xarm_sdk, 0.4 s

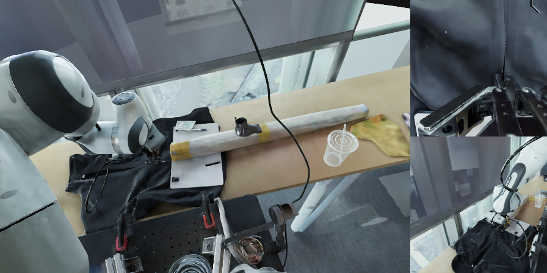R 584 47 36, 0 0 -100, 99 -11 0, 11. Camera 44 -160 829, 61 0 -79, -16 -98 -12
arm.set_servo_cartesian([584.3, 47.2, 35.6, -179.9, -0.1, 83.5])
arm.set_gripper_position(109)

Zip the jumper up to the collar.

arm.set_servo_cartesian([582.7, 117.0, 35.9, -179.9, 0.0, 83.2])
arm.set_gripper_position(1)
